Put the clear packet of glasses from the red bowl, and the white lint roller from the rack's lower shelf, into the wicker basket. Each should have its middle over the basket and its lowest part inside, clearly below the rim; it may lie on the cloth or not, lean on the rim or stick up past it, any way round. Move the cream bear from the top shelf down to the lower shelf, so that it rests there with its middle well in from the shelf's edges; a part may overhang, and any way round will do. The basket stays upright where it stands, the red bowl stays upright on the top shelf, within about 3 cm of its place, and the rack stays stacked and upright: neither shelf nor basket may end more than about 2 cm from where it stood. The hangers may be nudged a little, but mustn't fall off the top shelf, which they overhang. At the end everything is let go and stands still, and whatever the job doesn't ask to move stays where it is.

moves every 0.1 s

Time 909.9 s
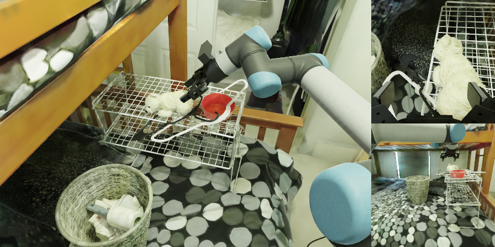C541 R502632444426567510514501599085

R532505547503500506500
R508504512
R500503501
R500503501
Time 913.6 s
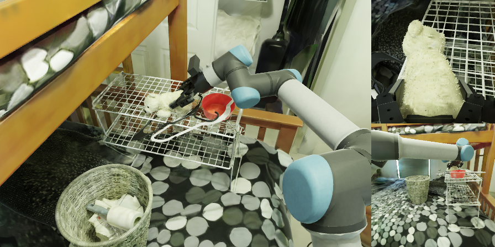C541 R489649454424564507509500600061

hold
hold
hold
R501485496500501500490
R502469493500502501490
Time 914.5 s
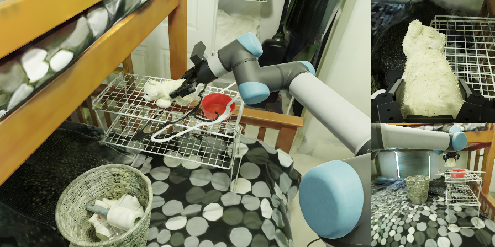C541 R491632446423562515518498598060

R509459465503510505490
R508466471503508504490
R505480484502505502490
R502489493
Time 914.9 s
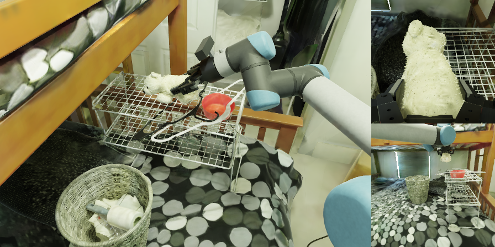C541 R494621435422557526529497596060

R500496499
R500496499
R500496499
R500496499
R500497499
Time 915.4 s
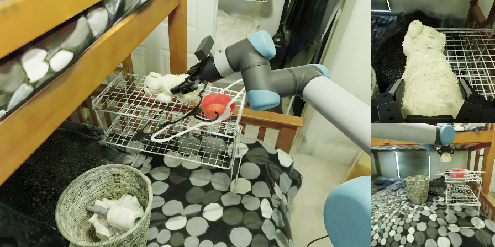C541 R494620435422557526529497595060

R500497499
R500498500
hold
hold
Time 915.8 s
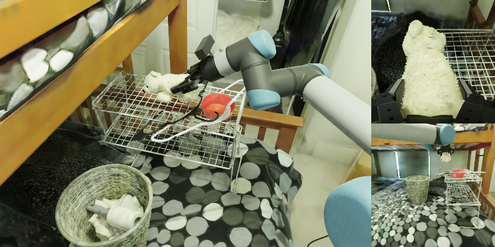C541 R494620435422557526529496595060

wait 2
R501502497
R502507491
R503515481500501499490
R504524471499503498490
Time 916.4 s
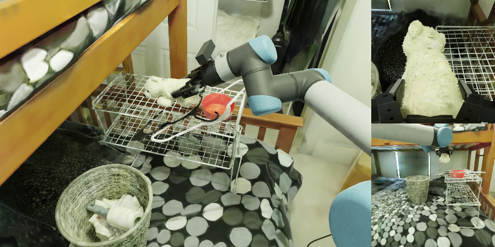C541 R495623431423558527530496595060

R507531460499504498490
R510537452499504498490
R512542445499504498490
R514545440499504498490
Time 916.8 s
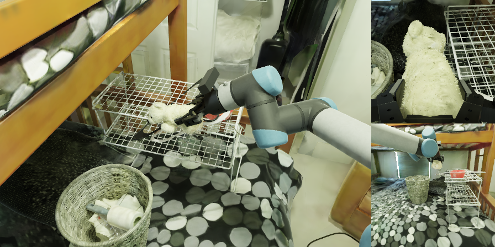C541 R498635416425560529534497594060

R517547436499505498490
R519546435499505498490
R520545436499505498490
R520540441499504499490
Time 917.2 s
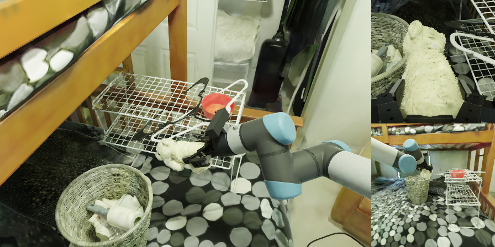C541 R505652393429562533540497592060

R518534450499503499490
R514526461
R509517476500502499490
R504508489
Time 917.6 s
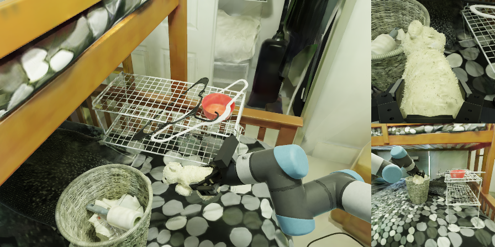C541 R510662377430563535543497590060

R501503497
hold
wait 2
R501503504500501500490
R502509517500506499490
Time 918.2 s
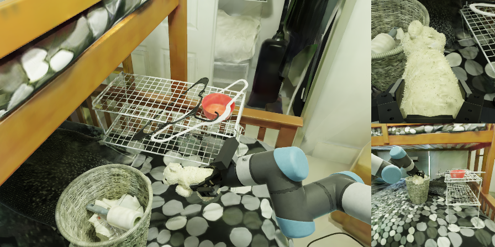C541 R510663378431563536544497590060

R503517535500513498490
R505524552501521497490
R507529563502527498490
R510532569504531500490
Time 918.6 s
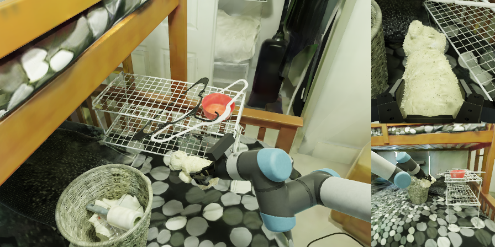C541 R513671396445564555567494574060

R512534569505533502490
R515534565507534504490
R516532556507533506490
R517530546508530508490
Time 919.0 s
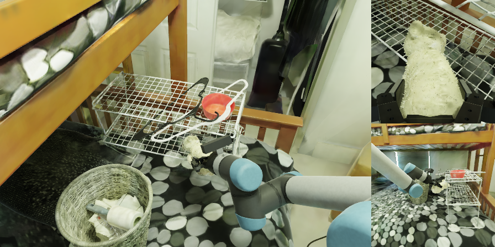C541 R518682419470555578592494539060

R515526534508525509490
R513522523507519507490
R508514513504512505490
R504507506501506502490
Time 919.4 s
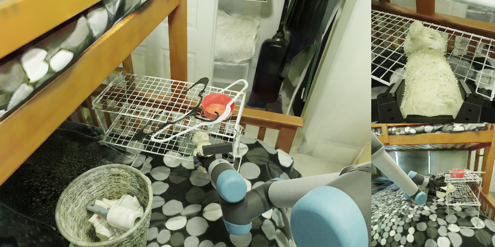C541 R522689427484547587598499518060

R501503502
R500502501
R499502501
R499502501
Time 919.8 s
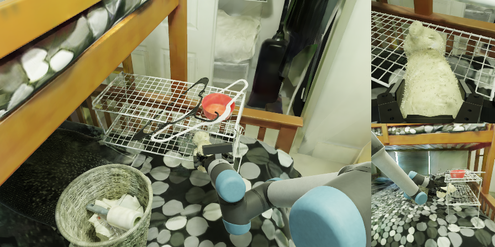C541 R522689427485547587599500516059

hold
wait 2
R501501505503504500490
R502501510505508500490
R502502514507511501490
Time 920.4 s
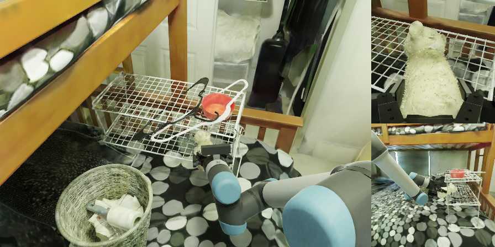C541 R523689430491543590599500510059

R502502514507511501490
R502502514507510501490
R503502514506510500490
R503502514506509500490
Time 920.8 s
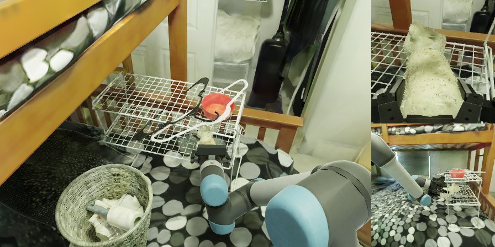C541 R523690435503536593600500497059

R502502514506509499490
R502502514506508499490
R502502513505508499490
R502502509503505500490
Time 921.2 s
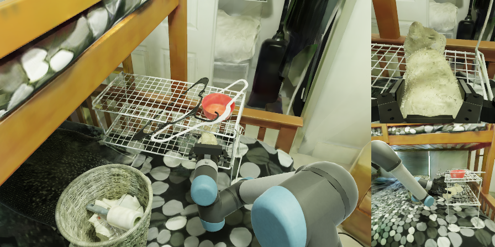C541 R524691440512530595599500488059

R501502507502504500490
R501502507502504500490
R502503509503505500490
R501502506502503500490
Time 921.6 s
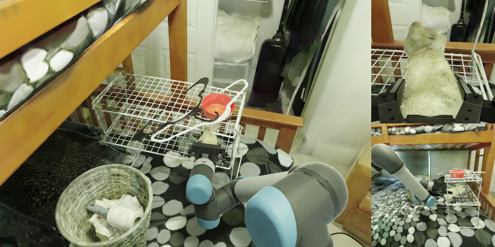C541 R525691443518526595598500481059

R501502505501502500490
R501501505501502499490
R501502506
R501502505502502499490
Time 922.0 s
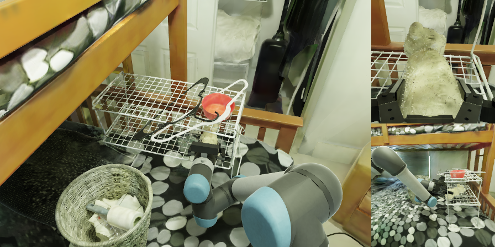C541 R525692445520525595598500479059

R501502504
R502502504
R501502504500501500490
R501501504
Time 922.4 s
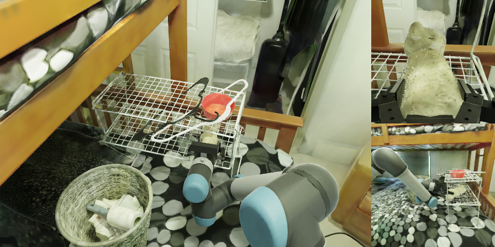C541 R525692446522524595597500478059

R501501504
R501501503501501500490
R502502504
R502502503
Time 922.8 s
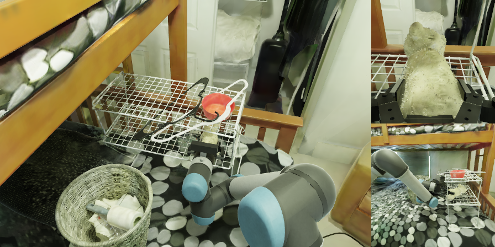C541 R526693447523523595597500477059

R501502503
R501501503
R501501503
R502502503
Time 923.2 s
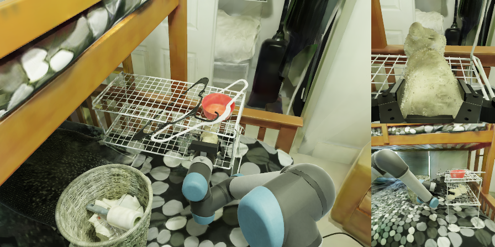C541 R526693448523523595597500477059

R502502503
R502502503
R501503503500501499490
R501503503
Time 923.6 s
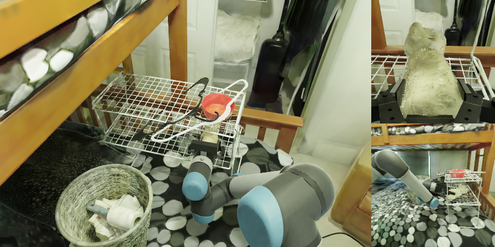C541 R526693449523522595597500476059

R501503503
R501503501
R501503501
R501503501
R501503501
R501502500
R501502500
R501502500
R501502500500500500527
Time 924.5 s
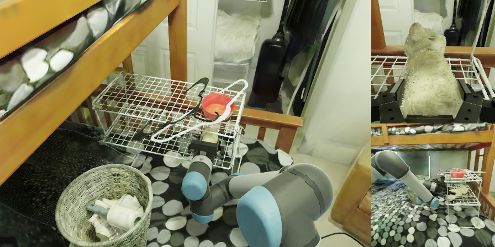C541 R526693449524522595597500476059

R501502500500500500527
R501502500499500500527
R501502500499500500520
R501501500500500500508
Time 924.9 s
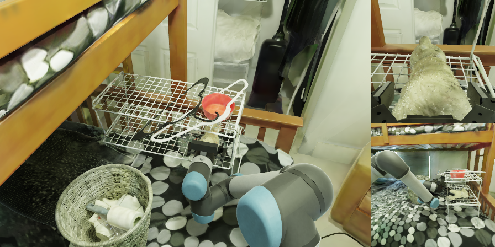C541 R526694449524523594597500476085

hold
hold
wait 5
R499498495
R497498490
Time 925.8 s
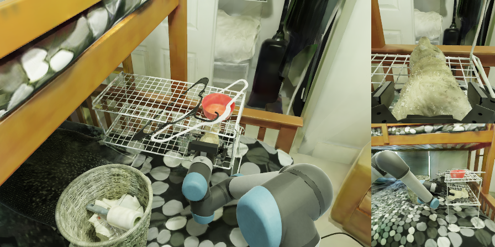C541 R526694448524523595597500476085

R496497486
R495496485
R496496484
R495496484
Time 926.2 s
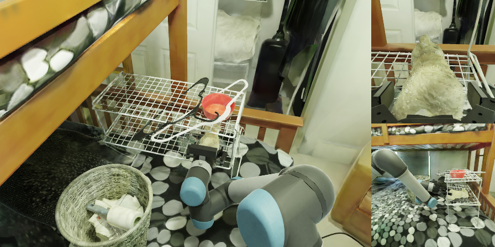C541 R525693443524523594597500476085

R495496484
R495495484
R495496484
R495496484
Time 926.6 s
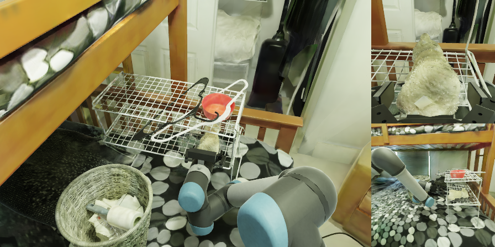C541 R524693439524523594597500476085

R495496485
R495496484
R495496484
R495496484
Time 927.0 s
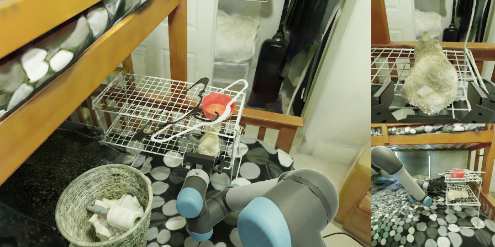C541 R522692433524523594597500476085

R496494486
R496493487
R494485480
R492479473
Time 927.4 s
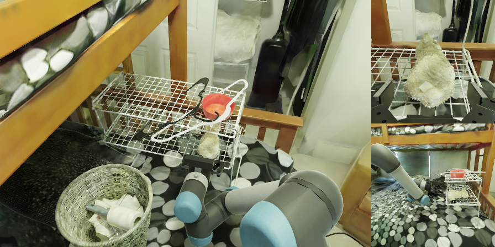C541 R521689427524523594597500476085

R492474470
R493474472
R495482483
R497491492
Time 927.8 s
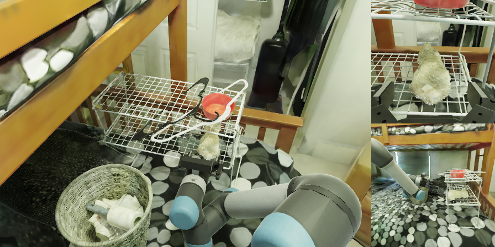C541 R519681419524522595597500476085

hold
hold
hold
hold
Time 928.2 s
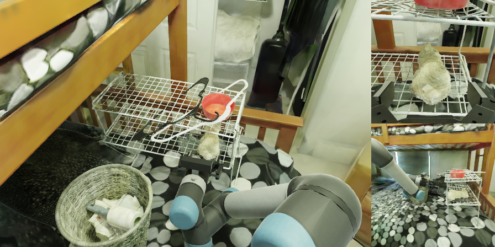C541 R519681418524522595597500476085

hold
hold
hold
hold
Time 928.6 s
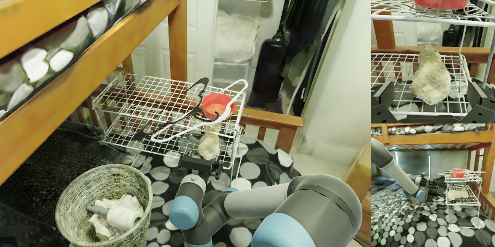C541 R518681418524522595597500476085

hold
hold
hold
hold
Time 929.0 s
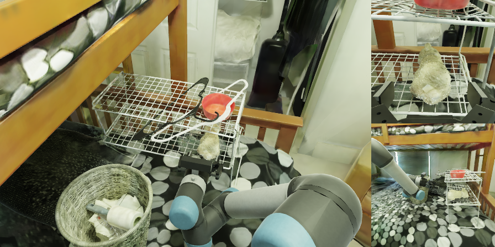C541 R518681418524522595597500476085

done
